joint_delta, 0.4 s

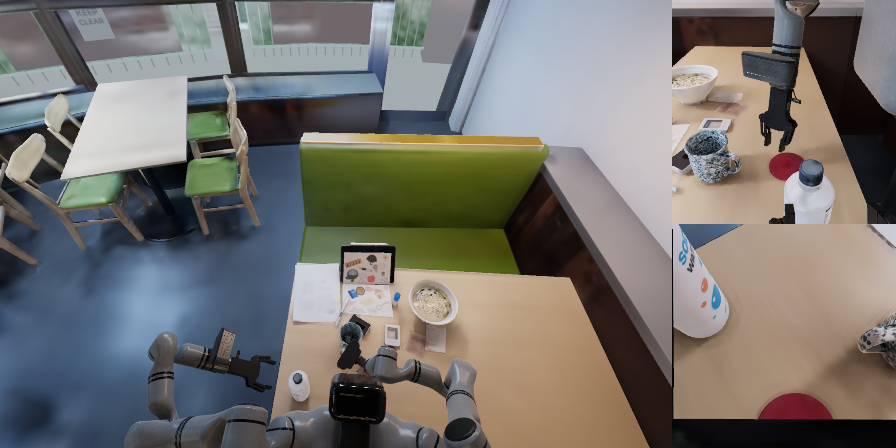R joints 43 109 -134 -106 -140 -89 200, 237 -31 63, 11 18 -98, 84 -54 0, 33. L joints 3 -74 77 75 66 108 -83, 183 258 227, 0 -82 -57, -100 0 0, 66. Camera -73 56 1288, 65 2 -76, 6 -100 2

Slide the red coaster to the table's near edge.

R532575469556455517523501
